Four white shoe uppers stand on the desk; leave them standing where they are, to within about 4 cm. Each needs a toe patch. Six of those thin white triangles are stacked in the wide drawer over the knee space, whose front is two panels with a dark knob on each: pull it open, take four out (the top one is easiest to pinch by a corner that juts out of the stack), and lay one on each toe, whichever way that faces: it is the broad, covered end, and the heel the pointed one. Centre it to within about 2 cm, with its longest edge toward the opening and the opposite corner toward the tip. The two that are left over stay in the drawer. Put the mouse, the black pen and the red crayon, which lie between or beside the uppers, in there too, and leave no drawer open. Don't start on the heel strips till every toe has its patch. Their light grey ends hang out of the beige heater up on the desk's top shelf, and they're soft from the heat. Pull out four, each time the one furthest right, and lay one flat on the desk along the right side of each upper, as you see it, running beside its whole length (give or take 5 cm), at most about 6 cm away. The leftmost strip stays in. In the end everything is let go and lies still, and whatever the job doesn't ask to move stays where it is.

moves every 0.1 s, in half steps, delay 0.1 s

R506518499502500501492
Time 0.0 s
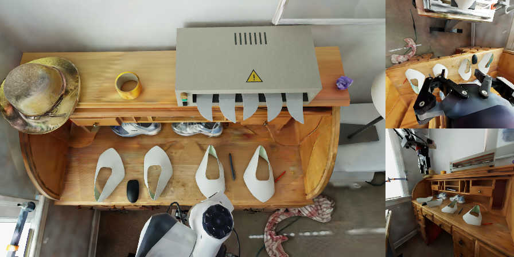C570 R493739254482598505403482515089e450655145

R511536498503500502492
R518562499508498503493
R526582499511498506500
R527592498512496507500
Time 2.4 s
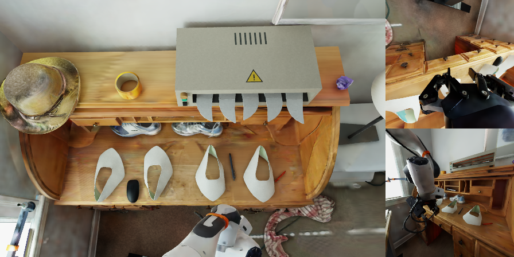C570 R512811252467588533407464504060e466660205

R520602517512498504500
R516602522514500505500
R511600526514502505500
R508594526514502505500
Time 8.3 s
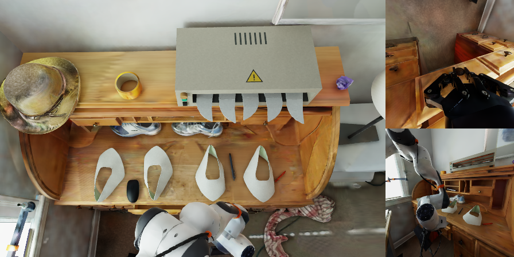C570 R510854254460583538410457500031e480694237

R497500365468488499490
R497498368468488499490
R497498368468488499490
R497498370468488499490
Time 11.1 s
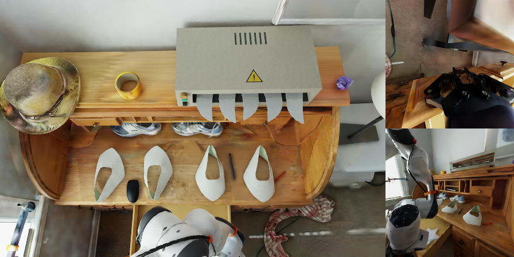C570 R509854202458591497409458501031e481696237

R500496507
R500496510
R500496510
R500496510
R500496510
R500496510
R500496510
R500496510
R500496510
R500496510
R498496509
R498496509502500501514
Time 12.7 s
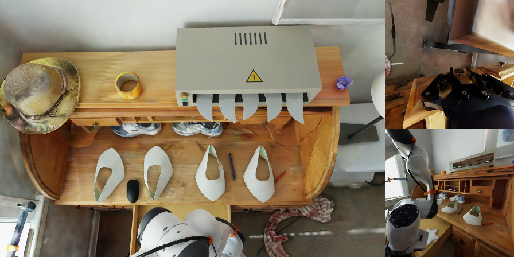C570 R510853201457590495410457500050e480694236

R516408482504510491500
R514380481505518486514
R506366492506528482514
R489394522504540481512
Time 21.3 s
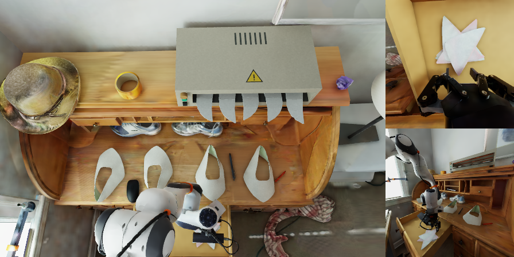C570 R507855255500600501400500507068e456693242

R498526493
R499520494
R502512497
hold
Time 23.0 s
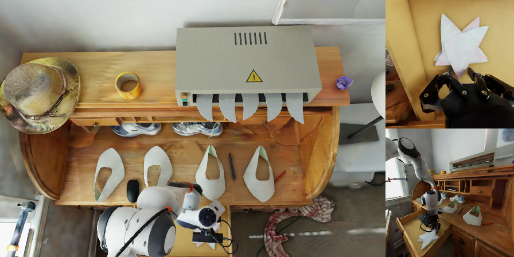C570 R507859254501600500400501508051e456696244

R495500496499500502460
R497500498499500502460
R498500499499500502460
R497500500499500502460
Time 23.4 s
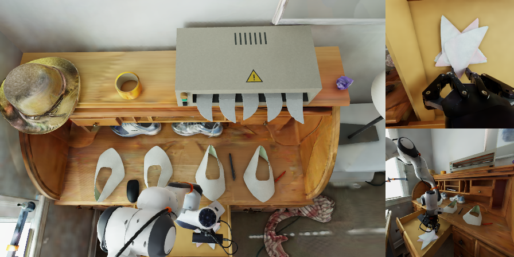C570 R507858254500600500400500508041e456695244

hold
hold
hold
hold
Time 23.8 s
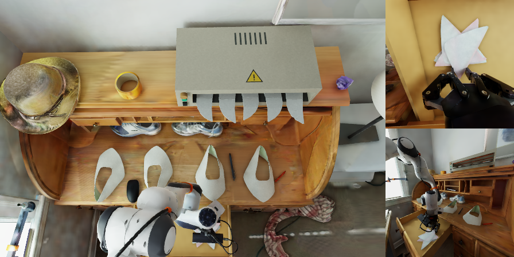C570 R507858254500600499400500507041e456695244

hold
hold
hold
hold
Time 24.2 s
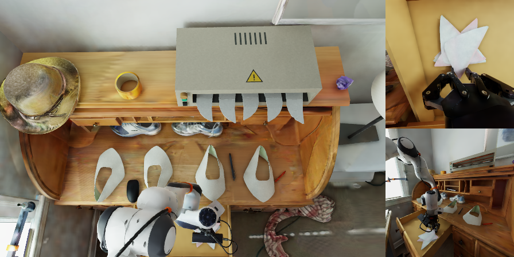C570 R506858254500600499400500508041e456695244

R501482498
R500464500
R502422497500504497490
R502386494498508496490
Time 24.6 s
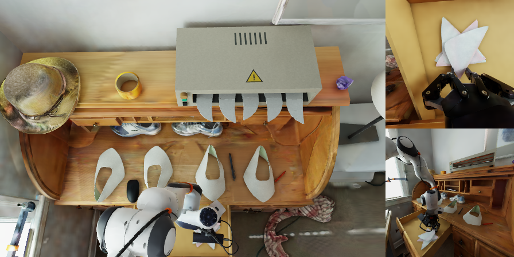C570 R508856254500600499400500508041e456693242

R503354490496514492490
R498336486494520491490
R503330492494526491490
R510334500494532491490
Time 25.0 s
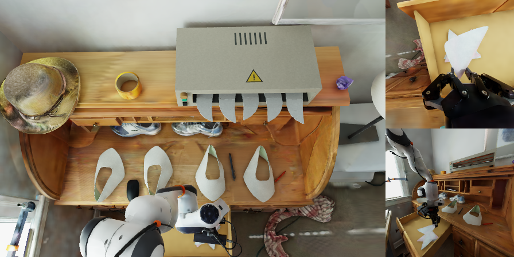C570 R512837252505600494401506515041e450680234

R532352517498538493490
R553370530499540494490
R570402543502538497490
R584426551504534498490
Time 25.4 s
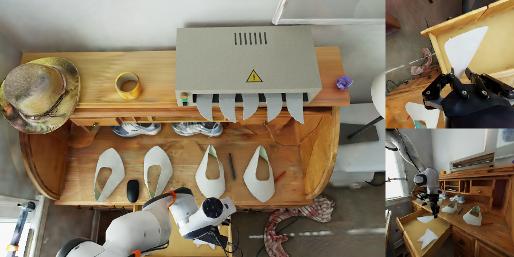C570 R516816252505599489406508533041e443668221

R594448561508532499490
R601460566510530500490
R610472567512528501490
R613484570512528501490
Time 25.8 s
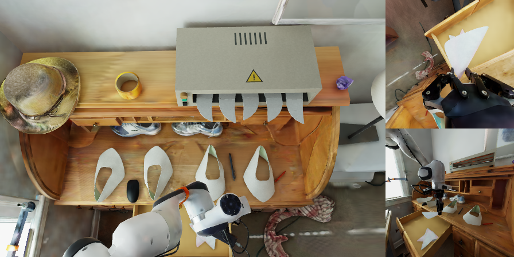C570 R526808256500600492413504550041e447667220

R611494576512528501490
R610502577512528501490
R606508579510528497490
R604514581508528496490
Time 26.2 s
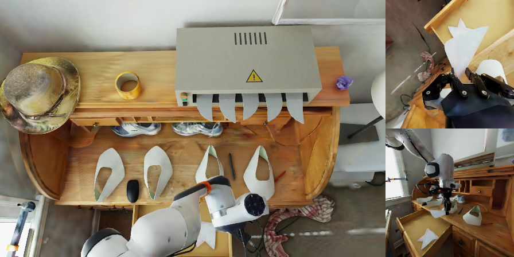C570 R540805261495600499423497563041e455670224

R603520583506526495490
R602524584506526495490
R602528584506526492490
R602530584506528492490
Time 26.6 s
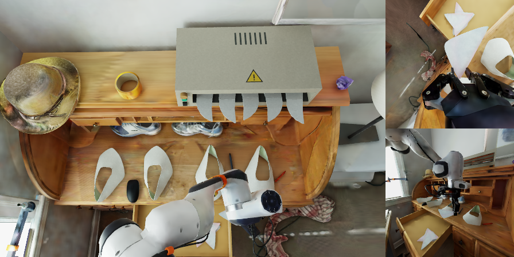C570 R553805268496600503433494574041e462676229

R600532583506528492490
R599534585505526494490
R599536585504526495490
R593538583504524495490
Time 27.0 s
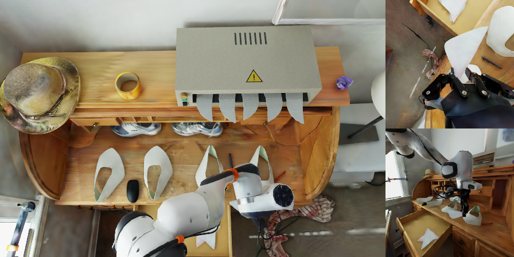C570 R566806274499600506446494584041e468684234

R572536571502516497490
R562538567501512498490
R552538564500512500490
R548536563502510501490
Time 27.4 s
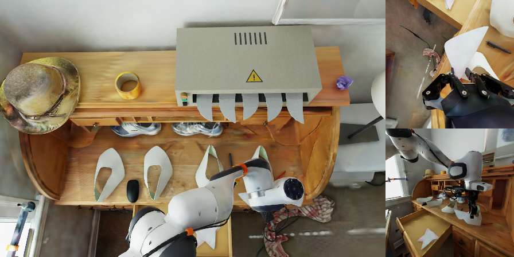C570 R576808279500600506456495590041e474691237

R543536560502508501490
R532536551
R524540548
R516542545502500501490
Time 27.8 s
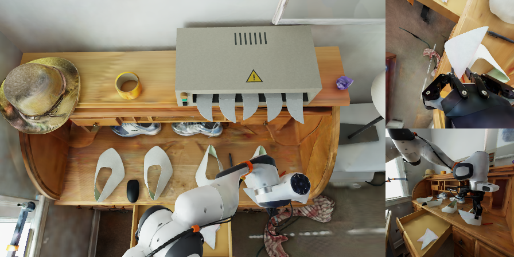C570 R582809282500600505462495592041e479696238

R514544545
R512544544502500501490
R510546543
R510546543504500501490
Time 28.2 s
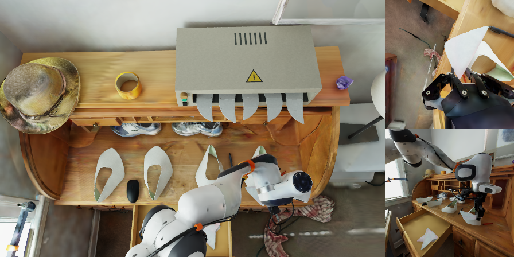C570 R584811283500600504464496593041e481699239

R506542542
R503536540
R500532537
R497530538
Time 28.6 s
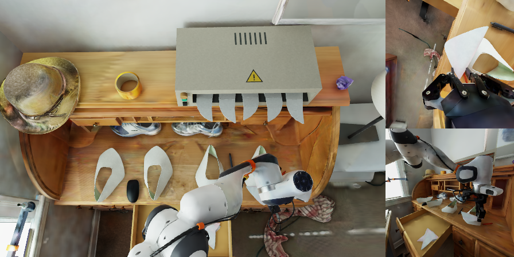C570 R585812284500600504465496594041e482702239

R497528538504496501490
R497528538504496501490
R497526530
R500520520
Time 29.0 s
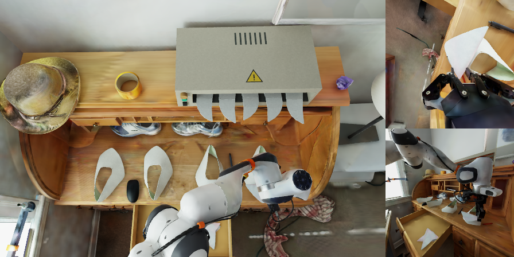C570 R585814287500600506465495593041e482703240

R503512510
R505502504
R503496500
R501492498
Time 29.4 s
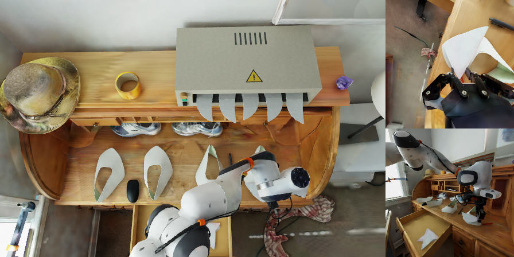C570 R585817289500600506464495593041e483706241

R497494498
R494494498
R494496498
R494496498
R494496498
R494496498
R494496498
R494496498500498500516
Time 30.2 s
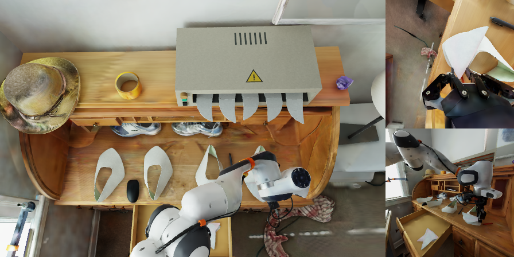C570 R586817289500600506464495593041e483706241

R494496498499498502516
R492492497499500502516
R495490496499500502510
R502462501500496497500
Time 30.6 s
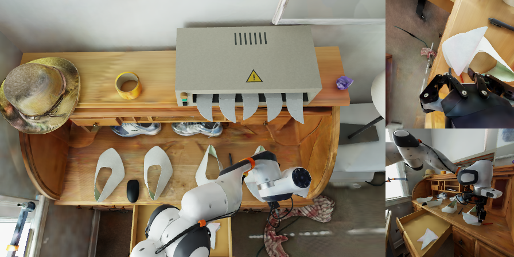C570 R585816289500600506463494593056e483705240

R508436503501494496500
R524436515503484490474
R535446524503474482474
R546480529505466476476
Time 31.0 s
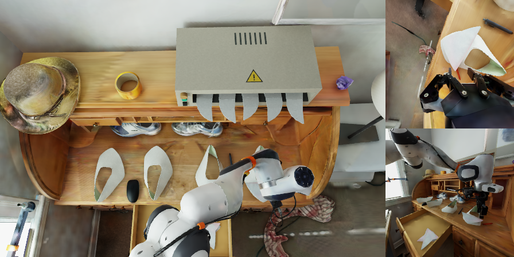C570 R587809292501600510459492591050e483702239

R555514534504462471487
R555546536504462468500
R555566536504464468500
R548560526504474475500
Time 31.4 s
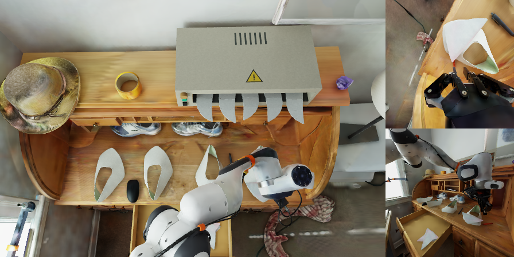C570 R591807297511598515442494581030e483702239

R544562521502482481500
R544556518502488484500
R544552521502490487500
R541544518501492488500
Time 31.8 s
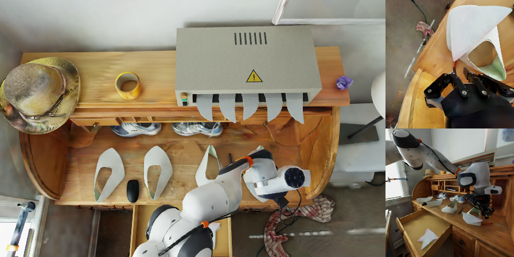C570 R594815299516597517434498575031e485706240

R538542519502496491500
R535538516502498491500
R532536517502498491500
R532536514502498491500
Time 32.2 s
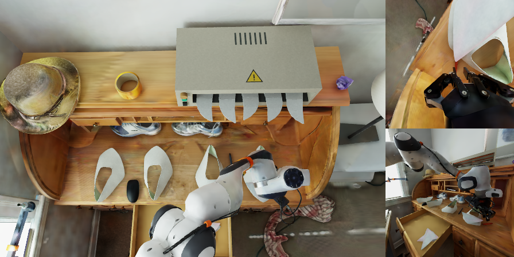C570 R595818300517597518433498574031e487709240

R532536514502500494500
R530538513502500494500
R530536513502500494500
R529530512500500493500
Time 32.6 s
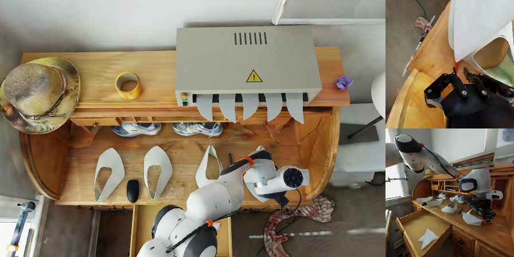C570 R596821301517597518432498574031e488712240

R527524510500500493500
R524520511500500493500
R524518508502500494500
R524518508502500494500
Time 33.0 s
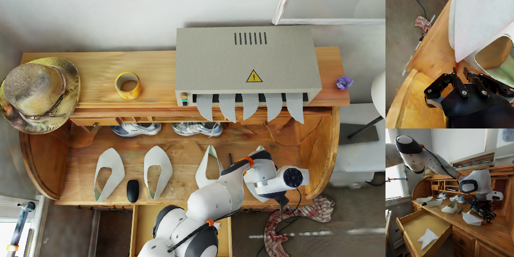C570 R597822301518597518432499573031e488713240

R521518506
R515514504
R508508503
R502502504
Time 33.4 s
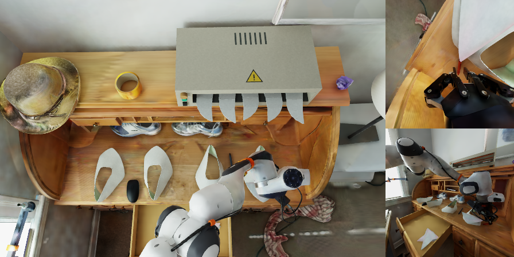C570 R600825302520596518432500573031e490716240

R498496503
R497494500
R496496499
R497496498
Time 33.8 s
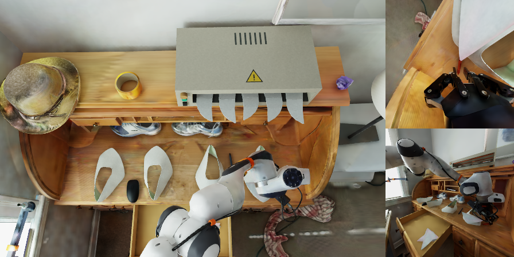C570 R600825303520596519432500573031e490717240

R497496498
R497496498
R497496498
R497496498
R497496498
R498502499
R499508502
R499512502
R499518504
R502522507
R504524508
R507520508
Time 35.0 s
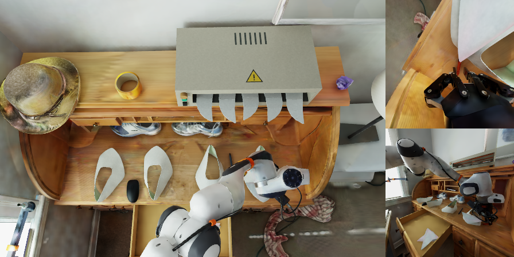C570 R599826303519596519432499573031e490717240

R508518506
R508516506
R508514506
R508514506498500499469
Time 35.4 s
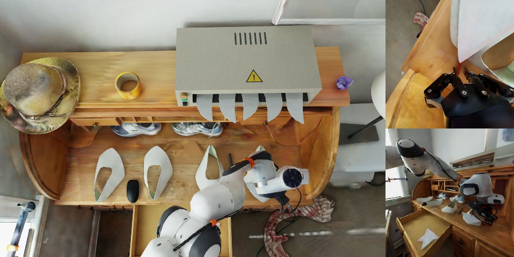C570 R599827303519596519432499573031e491718240

R508514503498500499469
R506512502498502499472
R504510501498502499482
R503506502498502499491
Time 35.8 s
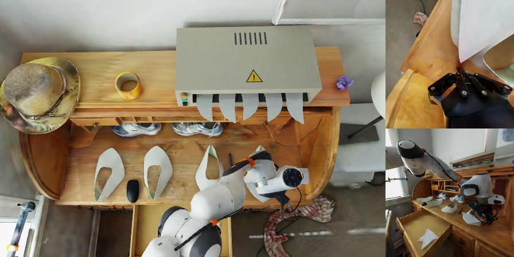C570 R600828304519596519432499573009e491719240

R501506498498500499491
R500506497497500500492
R499506494
R499506494
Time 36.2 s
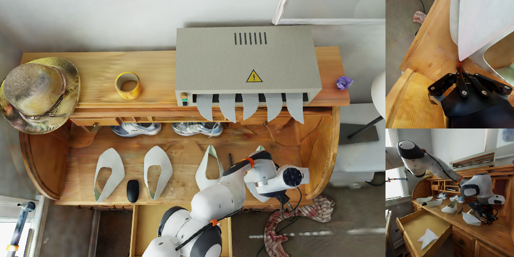C570 R601828304520596520432499573009e491720240

R498504493
R498504493
R498504493
R498504493
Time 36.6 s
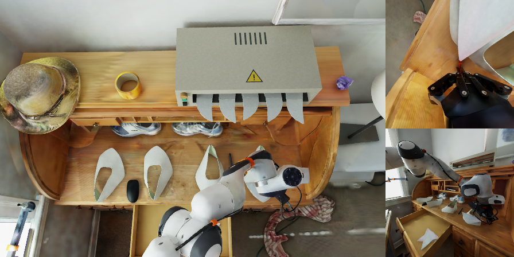C570 R601828304520596519432499573009e491720240

R498504493
R498504493
R498504493
R496504495
R496504495
R496504495
R496504495
R496504495
R496504495
R496504495
R496504495
R504480501
R512456507
R522420517
R533386530
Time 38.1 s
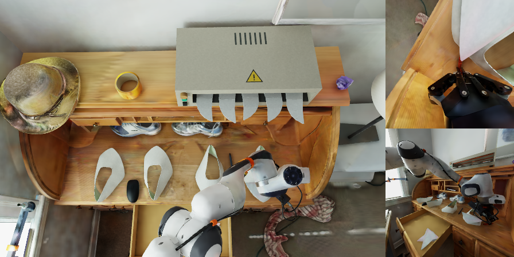C570 R601827303520597517432501573009e492720240

R504362538511504506492
R470352540519508512492
R435372526519512514492
R409392511518514516492
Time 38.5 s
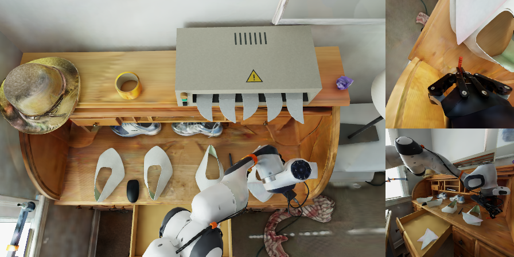C570 R604813307519596518434499575009e492716239

R389422491513518512492
R377442480509522512492
R376456469505524506492
R380462463503526502492
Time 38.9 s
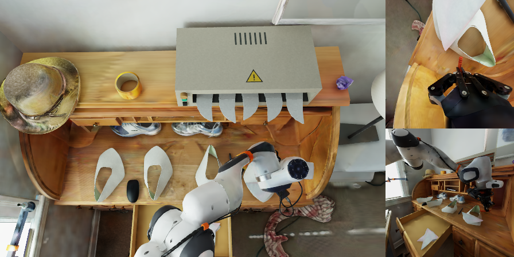C570 R593806307516597519441493580009e484704239

R384466455501528498492
R387466450500528497492
R388468449498528496492
R388468449498528496492
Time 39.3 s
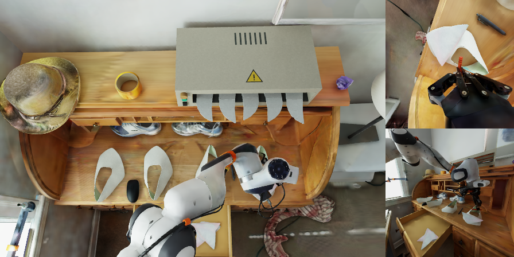C570 R579805302519597514453497588009e471696241

R390468450500528497492
R390470450500528497492
R392472451498526499492
R392474451498526499492
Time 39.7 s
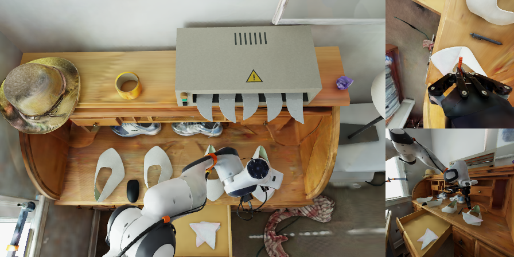C570 R566805295523597505466503594009e458690240

R393474452501526498492
R395476453501526498492
R395478453501526498492
R394480455501526498492
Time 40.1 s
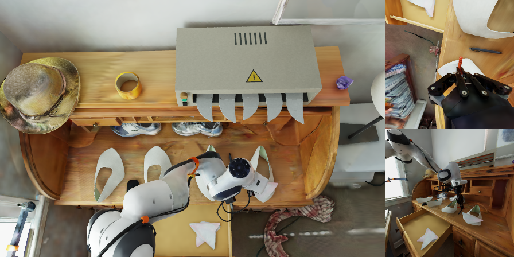C570 R553804288525597497479508597009e446686239

R394484455500526500492
R393486452500524500492
R394490451499520502492
R394492448499518504492
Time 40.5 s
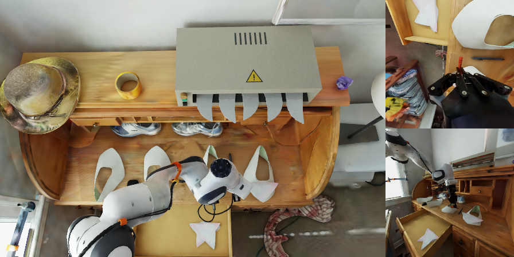C570 R541804282528595490492513599009e434684236

R395494443497516508492
R396496442496514509492
R397498440497510510492
R399502441497508510492
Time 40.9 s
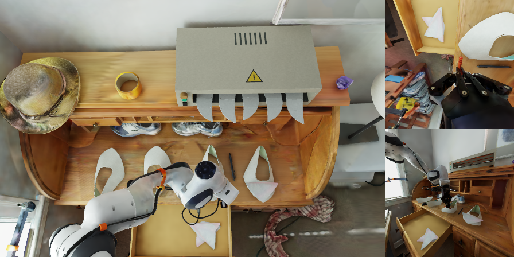C570 R529804274529594482501518598009e424683231

R397504440496506512492
R396506439495504514492
R396508439496504515492
R397510437496504515492
